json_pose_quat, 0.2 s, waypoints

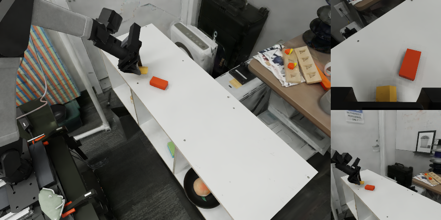R 463 192 333, 66 -34 -67, -58 -80 -16, 33. Camera 247 -348 897, 30 47 -83, 85 -53 0
{"arm": {"position": [0.463, 0.192, 0.333], "rotation": [0.053, 0.858, -0.311, 0.405], "gripper": 0.033}}

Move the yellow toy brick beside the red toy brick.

{"arm": {"position": [0.455, 0.189, 0.342], "rotation": [0.041, 0.824, -0.382, 0.416], "gripper": 0.000}}
